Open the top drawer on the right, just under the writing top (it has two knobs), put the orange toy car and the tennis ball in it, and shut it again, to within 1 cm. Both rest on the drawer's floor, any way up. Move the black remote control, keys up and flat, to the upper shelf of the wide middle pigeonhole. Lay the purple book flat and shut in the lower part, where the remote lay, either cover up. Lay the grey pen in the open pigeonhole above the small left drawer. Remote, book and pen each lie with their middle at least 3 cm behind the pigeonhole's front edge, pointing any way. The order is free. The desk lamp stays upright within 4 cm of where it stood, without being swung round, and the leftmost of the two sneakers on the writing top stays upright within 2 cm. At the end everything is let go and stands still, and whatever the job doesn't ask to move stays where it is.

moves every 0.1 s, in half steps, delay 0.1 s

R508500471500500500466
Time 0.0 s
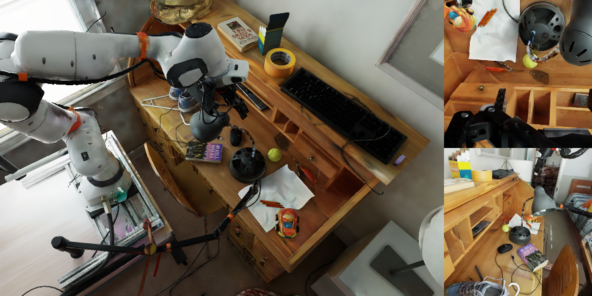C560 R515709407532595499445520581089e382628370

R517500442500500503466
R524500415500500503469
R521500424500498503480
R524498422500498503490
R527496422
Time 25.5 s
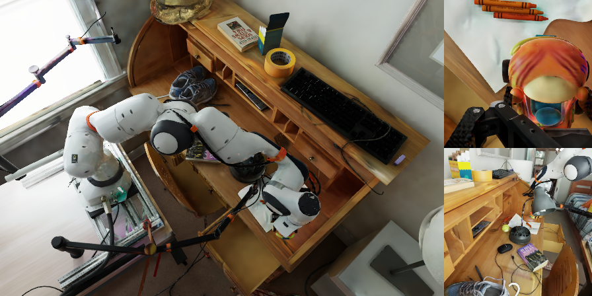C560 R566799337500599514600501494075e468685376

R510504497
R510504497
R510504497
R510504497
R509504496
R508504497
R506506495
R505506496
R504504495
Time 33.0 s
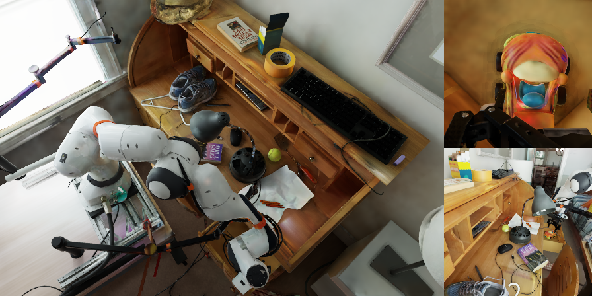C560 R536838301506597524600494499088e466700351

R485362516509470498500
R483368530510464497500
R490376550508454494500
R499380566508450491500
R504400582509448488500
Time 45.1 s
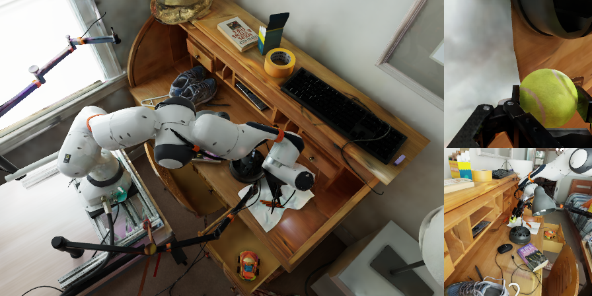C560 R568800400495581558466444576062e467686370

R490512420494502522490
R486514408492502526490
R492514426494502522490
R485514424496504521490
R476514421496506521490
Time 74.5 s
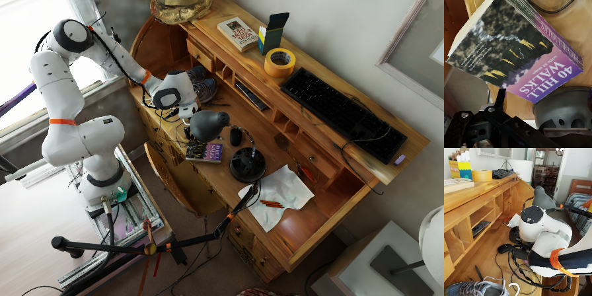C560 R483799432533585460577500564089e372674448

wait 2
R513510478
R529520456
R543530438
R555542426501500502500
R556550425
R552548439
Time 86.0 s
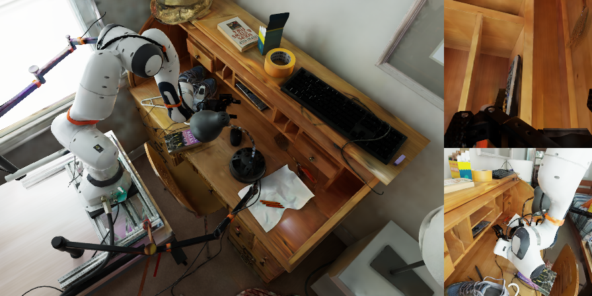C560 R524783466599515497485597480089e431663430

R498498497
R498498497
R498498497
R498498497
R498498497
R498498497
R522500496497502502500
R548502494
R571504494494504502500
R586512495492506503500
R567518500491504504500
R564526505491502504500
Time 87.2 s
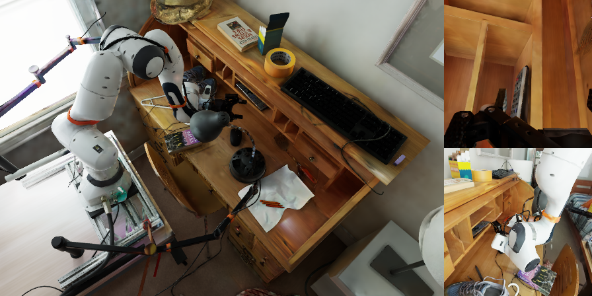C560 R534781463599513494486597480089e433664429

R559530508491502504500
R557530510491502504500
R546528508492500506500
R540528507492500506500
R536526508492500506500
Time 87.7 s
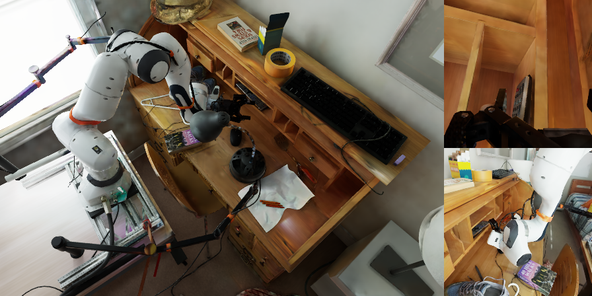C560 R541782463599513492485596478089e436668429

R533526508492500506500
R528530507494500505500
R523534508494500505500
R518532507494500505500
R513534508494500505500
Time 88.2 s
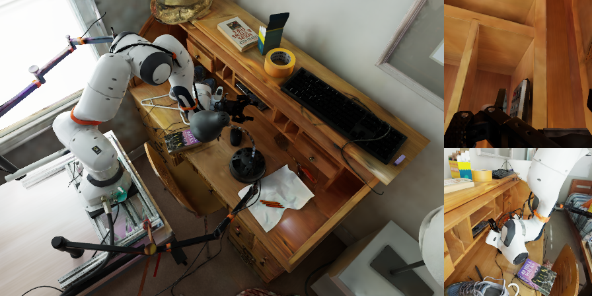C560 R544784463599513491485596477089e438670430

R513536508494500505500
R512532506494500505500
R512528506494500505500
R511522504495500504500
R511518504495500504500
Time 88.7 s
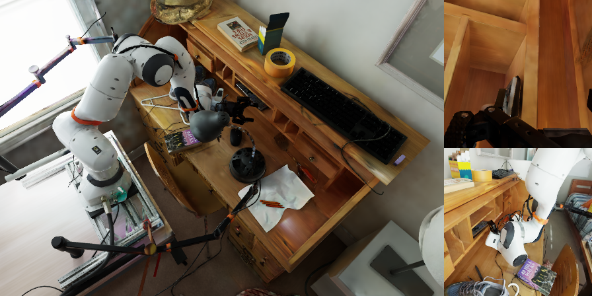C560 R545787463599514491485596477089e439672430

R511516504495500504500
R511516504495500504500
R508516504
R505512504
R502508503
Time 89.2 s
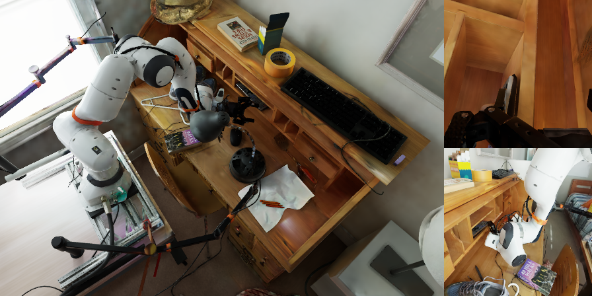C560 R546788464599514491484595475089e440673431

R501504502
R497504500
R497504500
R496504498
R496504498
R496504498
R496504498
R496504498
R496504498
R496504498
R491504494501504502500
R486504491501508502500
R483504490501510502500
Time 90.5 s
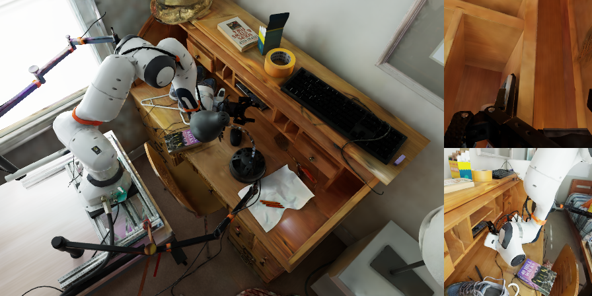C560 R546788464599515491484595475089e440674431

R479502486500514503500
R475502484498516501500
R474502482498514501500
R477502482499512498500
R481502484499508498500
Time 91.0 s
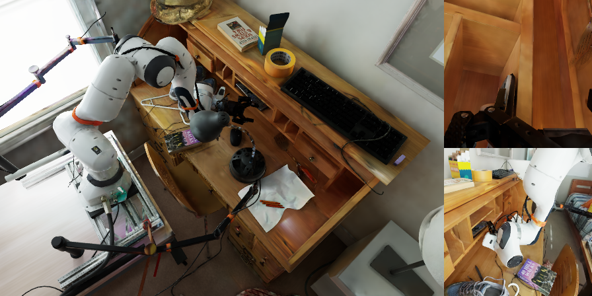C560 R545788463598516485481595477089e440674431

R482502486499506498500
R485502486
R485502486
R485500486
R485502486
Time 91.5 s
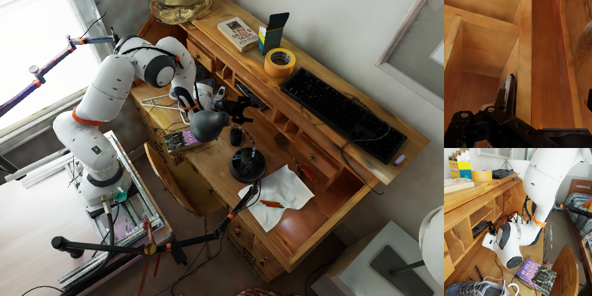C560 R544788463597516484481595477089e439674431

R486500488
R486500488
R486500488
R486500488
R486500488
R486500488
R486500488
R486500488
R486500488
R486498488
R486496488
R486496488
R487496490
R490496490
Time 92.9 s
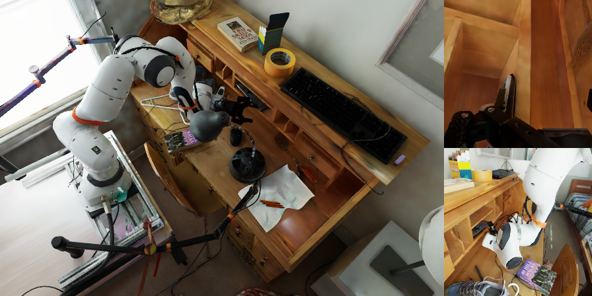C560 R544788463597516483481595477089e439674431

R491496492
R491496492
R491496492
R492496493
R495496496
hold
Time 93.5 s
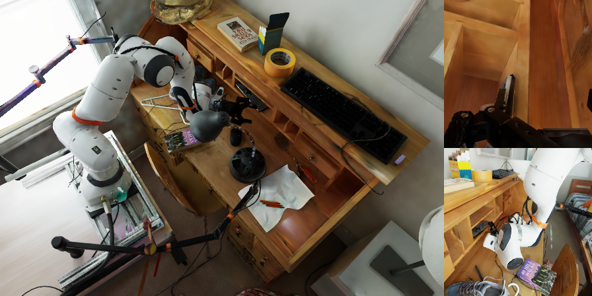C560 R543788462597515482481595476089e439673431

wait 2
R501496502
R502496503
R502496503
R502496503
R502496503
R502496503
R501478502
R500460497
R502460499
R503464500
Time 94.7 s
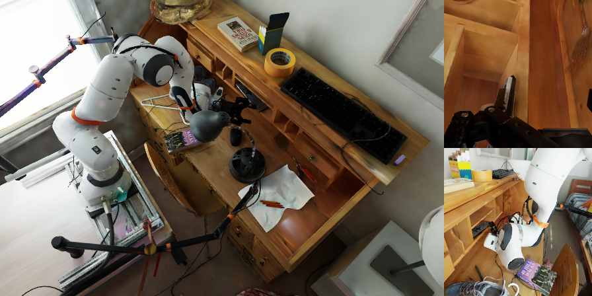C560 R542787461597516482480595477089e438672431

R507472502
R507478502
R492480506
R482478509
R473478510
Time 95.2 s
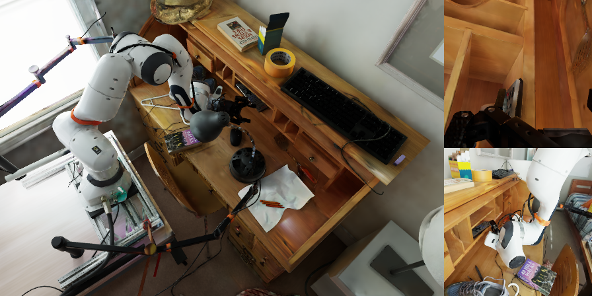C560 R540785461597516482480595477089e437670430

R471478512
R474478509
R479478506
R484478505
R485478504
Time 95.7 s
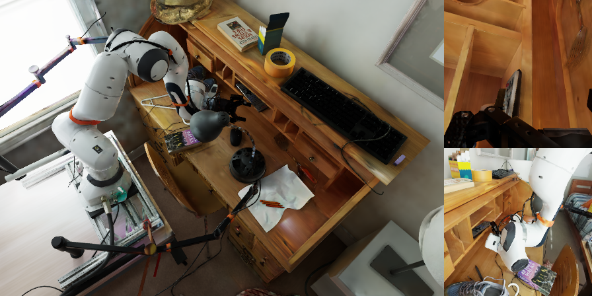C560 R535785462597518483478595476089e435668431

R485476504
R488476504500502493500
R494476505500502493500
R500478503500500493500
R502480503500500493500
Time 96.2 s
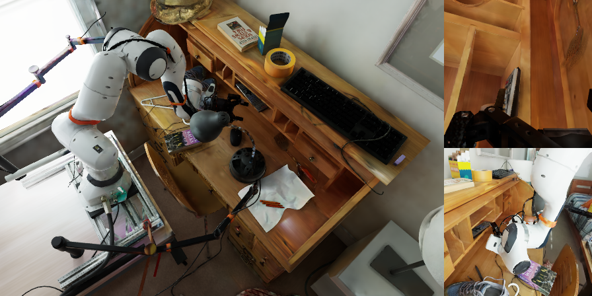C560 R532784463597518483478595476089e433667431

R504480502500500493500
R505480504501500494500
R505482504
R504488505
R503494500
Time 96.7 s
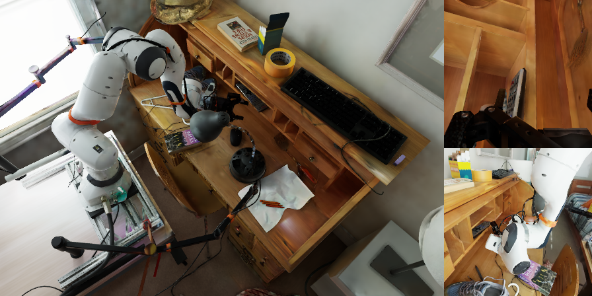C560 R533782463597516482480595477089e433666431

hold
hold
hold
hold
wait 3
R502500503
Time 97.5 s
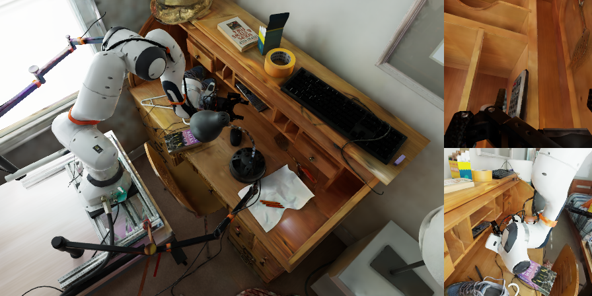C560 R533782462597516482480595477089e433666431

R501500504
R501500504
hold
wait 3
R524506502504498499500
R545512504510494500500
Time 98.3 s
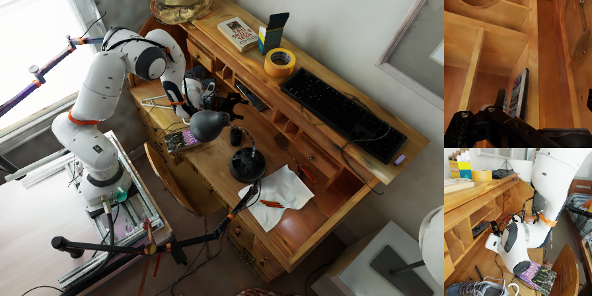C560 R533782463597515483481595476089e434666430

R542514503510496500500
R550522503512496503500
R549530506512496503500
R549532508512494503500
R539532508510496503500
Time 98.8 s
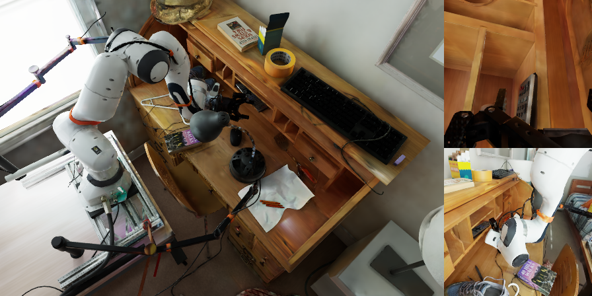C560 R540781463598516487482596481089e437666428

R533536508510496503500
R529536508510496503500
R526534508510496503500
R520536507507498502500
R518538507
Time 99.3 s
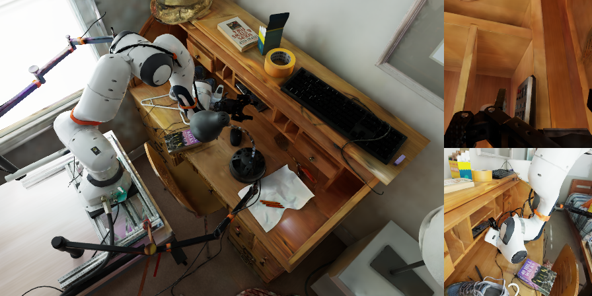C560 R544783463598516489482597483089e439668428

R513536508
R510538507
R510538507
R510534507
R510530507
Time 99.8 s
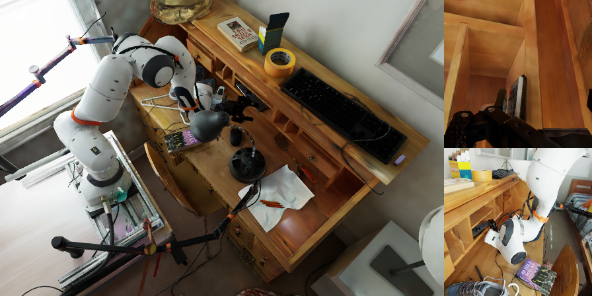C560 R544786463598517489481597484089e440670428

R510526507
R509522506
R509520506
R509520506
R509518506
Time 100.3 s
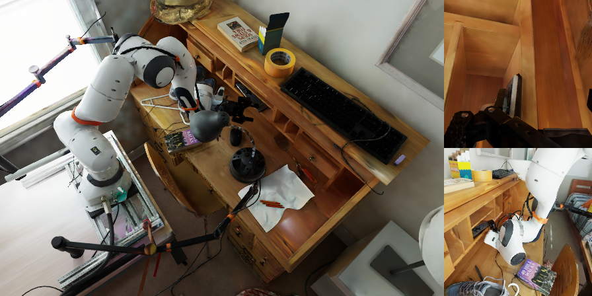C560 R545788463598517489481597485089e440672429

R506514505
R502506506
R498502504
R495502504
R496502501
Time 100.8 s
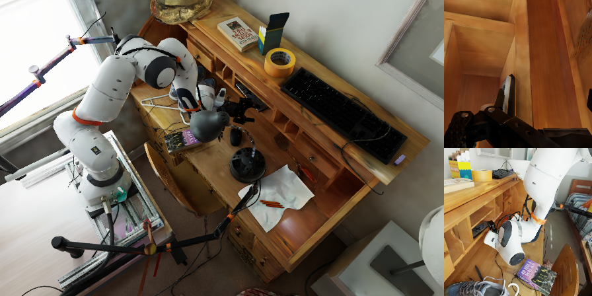C560 R546789464598517490481597485089e440673430

R496502501
R496502498
R496502498
R496502498
R496502498
R496502498
R496502498
R491502494500504500500
R487502492500508500500
R483502490500510500500
R479502488500514500500
R476502485498516501500
R476502485498514501500
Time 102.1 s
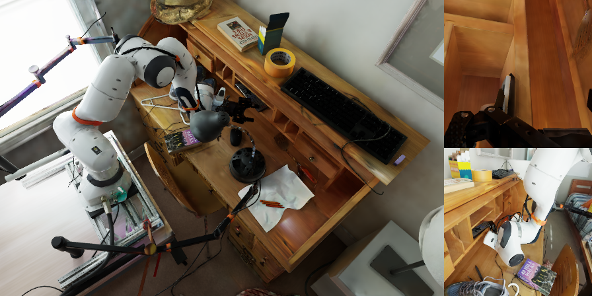C560 R545789463598517487481597487089e440673431

R480500487497512500500
R484500489496508501500
R487500490496508501500
R487500490496506501500
R487500490496506501500
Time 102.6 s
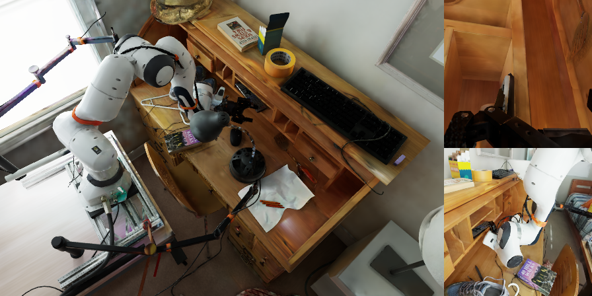C560 R544789463597518485481597488089e439673431

R487500490496506501500
R488500491496506501500
R491500492
R495500494
R499500496
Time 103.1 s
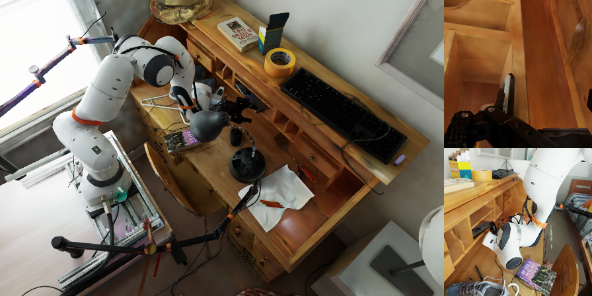C560 R543789462597517482480597487089e439673431

hold
hold
hold
hold
hold
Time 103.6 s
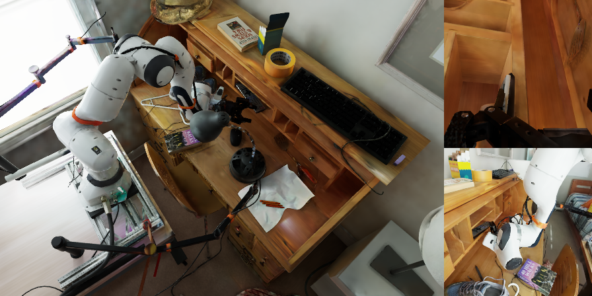C560 R542789462597517481480597487089e439673431

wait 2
R500480497
R502460499
R502460499
R504462502
R508466504
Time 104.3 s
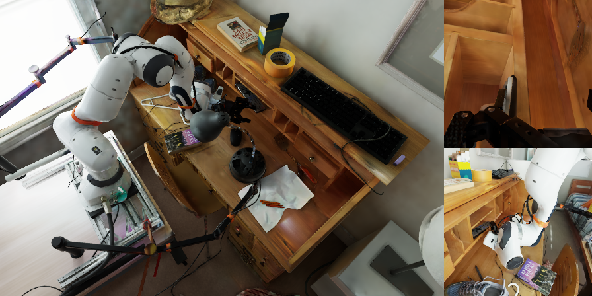C560 R541787461597518481479597487089e439672430

R508472504
R490468507507496492500
R471466512510490487500
R453462508514486482464
R446458508518484477464
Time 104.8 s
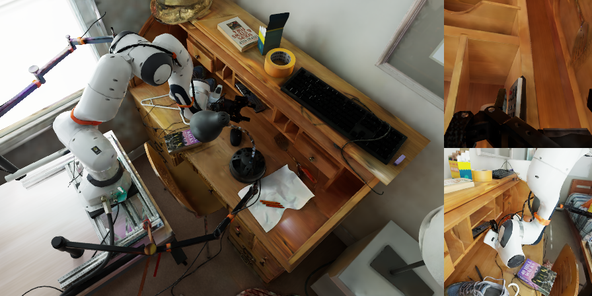C560 R539785461597517483480597488086e437669429

R449458508516484475468
R458458507516484478478
R468458507514484479489
R475460506513486480500
R480462507512488483500
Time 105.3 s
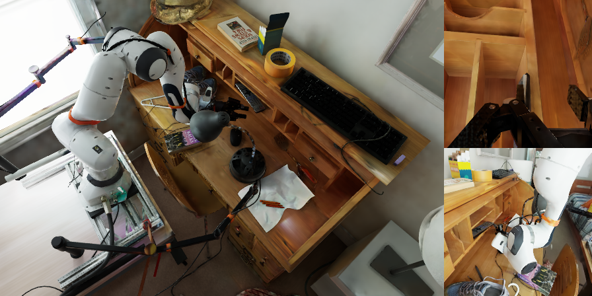C560 R531781460599510489489599494053e434665430

R483466508512488483500
R484466512511488484500
R484468512511486484500
R487470512511488484500
R492472513509488486500
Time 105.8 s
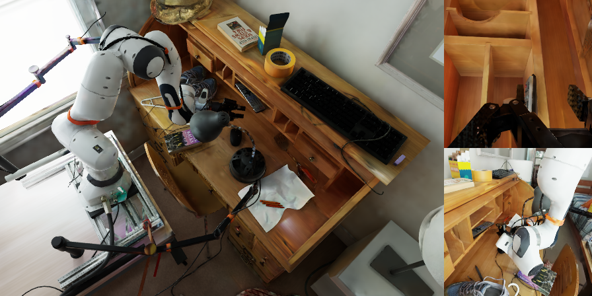C560 R527779459599507492493600496053e432664430

R496476515509490488500
R500476517507490490500
R503478518507492490500
R503478518507492490500
R503480518507492490500
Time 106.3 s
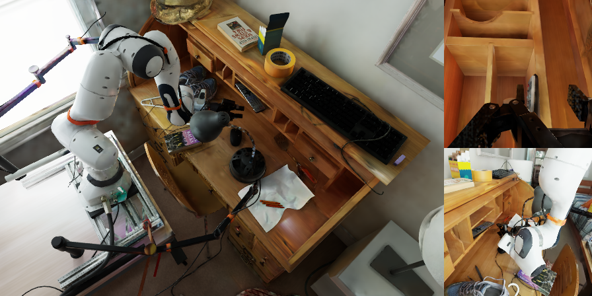C560 R527778459600505493495600498053e431663430

R502484513504494492500
R502490509504496495500
R502494503
hold
hold
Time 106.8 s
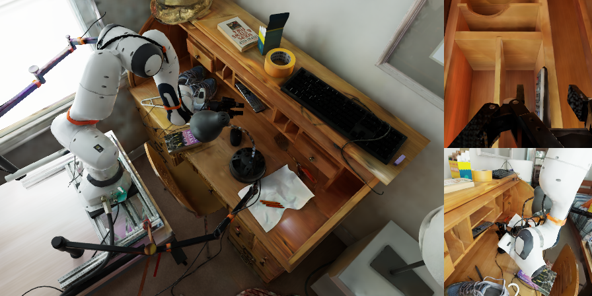C560 R527776461600502496498600500053e431663430

hold
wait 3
R524502499
R550502497
R575504496
R590510497
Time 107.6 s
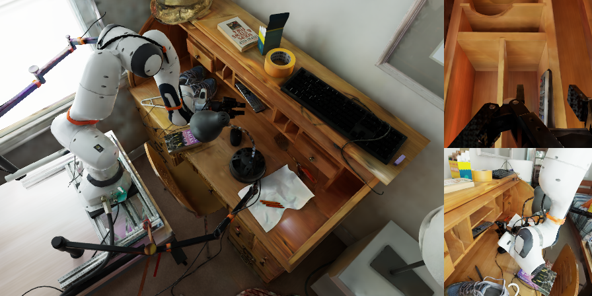C560 R531774460600500497500600500053e431663430

R587518500
R578524501
R554528505496502505500
R535528506496502505500
R522528509496500505500
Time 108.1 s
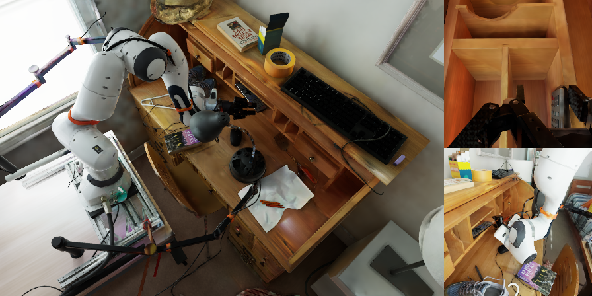C560 R541773459600499496501600502053e435665429

R516526508496500505500
R515524506496500505500
R515522506496502505500
R515518504496502505460
R511514502497502502460
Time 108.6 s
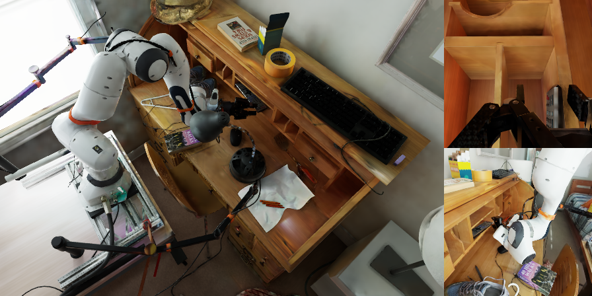C560 R543775460600501497499600501051e436667429

R506508501497502502460
R500504500498500501460
R497500502500500500471
R496496501500500500481
R497496500500500500491
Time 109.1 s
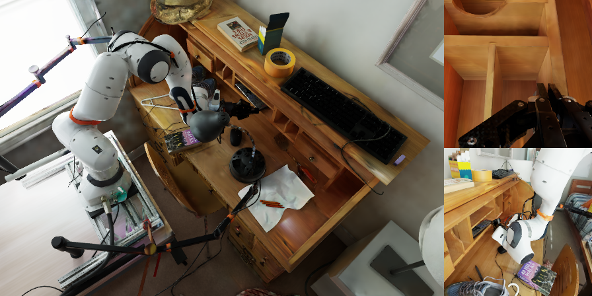C560 R544777460600502496498600500009e437668429

R497494500500500500491
R497494500500500500491
R497494500
R497494500
R497494500
R497494500
R474482482500504497491
R452472466502510496491
R437466452504512495491
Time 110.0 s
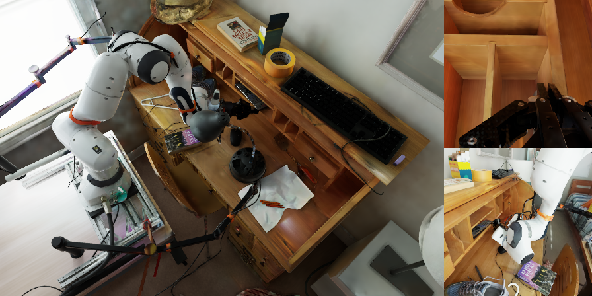C560 R542776459600502496498600499009e436667429

R418464444505518494491
R410464440504522492491
R408468441506524491491
R407464442504524489491
R407462442504526489491
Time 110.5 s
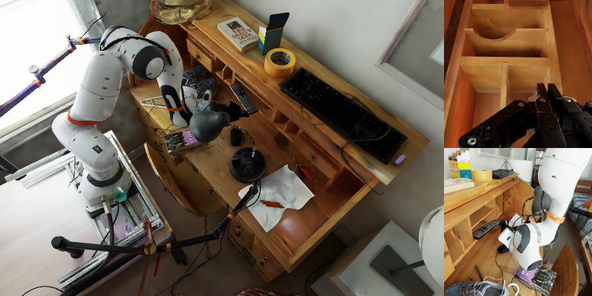C560 R529773451599500484500600499009e432662428

R412460443506524491491
R417432452506522491491
R421406462506522491491
R439376478504518495491
R455356494502512499491
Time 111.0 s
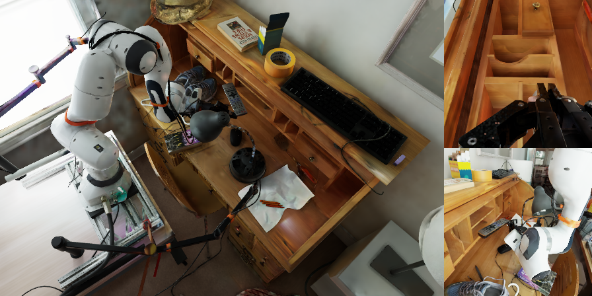C560 R516764445596497472503600500009e425655426

R471386494500508500491
R478426487501506502491
R481470482
R482498483
R486506485
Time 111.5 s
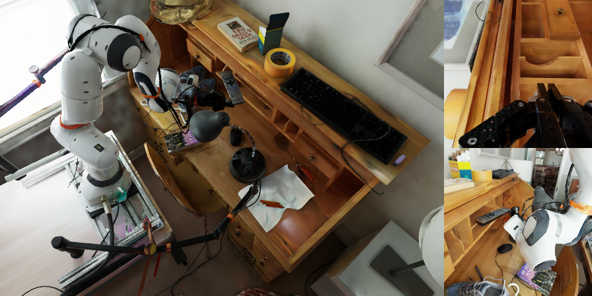C560 R514749446595496470504600499009e419646419

R489506488
R490502493
R493498498
R498496497
R500496497
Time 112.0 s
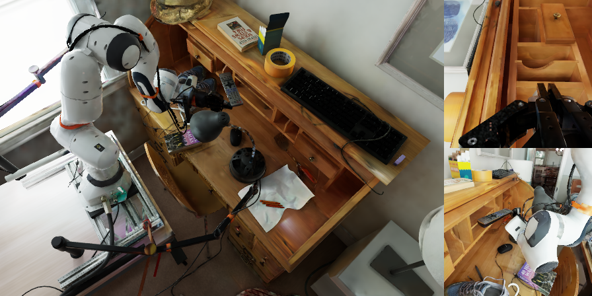C560 R512750445595498469502600499009e418646419

R502496496
R502498496
hold
hold
hold
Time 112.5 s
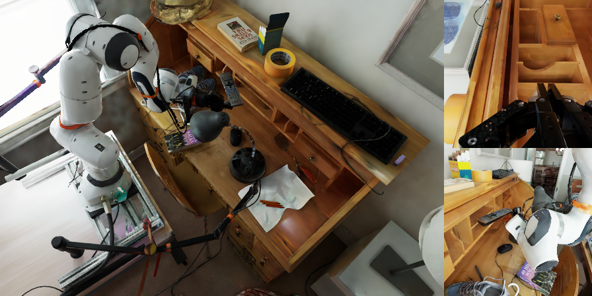C560 R512749444595498468502600499009e418645419

hold
R530504513
R557506522500500497491
R584510535
R578512534
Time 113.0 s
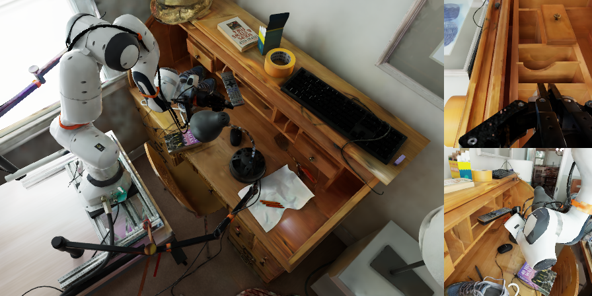C560 R516748445595498468503600502009e419646419

R587522540
R594526542494498499491
R601528544493498500491
R589526538493500500491
R580528540491500502491
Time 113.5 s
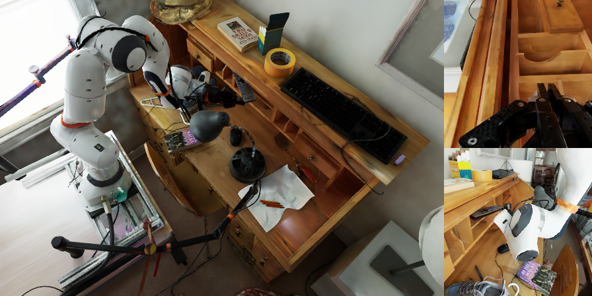C560 R529749450594498467504600504009e423650422

R570530540490502503491
R563530540490502503491
R556530535490502503491
R550528527491502504491
R544528522492502503491
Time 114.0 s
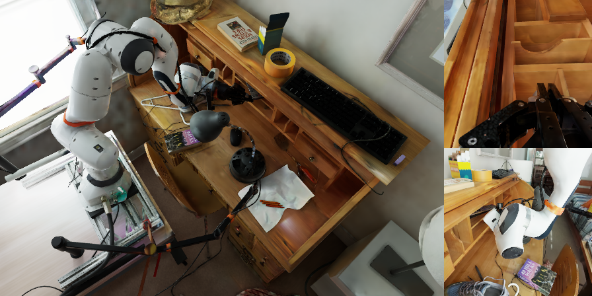C560 R536751456594498466503600503009e427655425

R540526517492504503491
R539526516492504503491
R536526515491504504492
R535526514492504506492
R529526508494504505492
